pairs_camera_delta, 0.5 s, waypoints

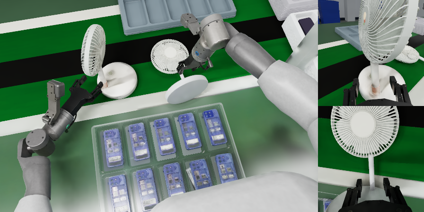R 99 -128 917, -18 24 95, 93 -27 25, 43. L -228 -82 885, 46 -75 47, 89 34 -31, 62. Camera 887, 0 -39 -92

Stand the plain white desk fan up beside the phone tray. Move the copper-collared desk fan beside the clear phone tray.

R: position x=-5 y=+6 z=+29 rotation rx=+0.8 ry=+2.6 rz=-0.8 grip=-1 | L: position x=+15 y=-22 z=+13 rotation rx=+0.1 ry=+0.2 rz=+0.1 grip=-1
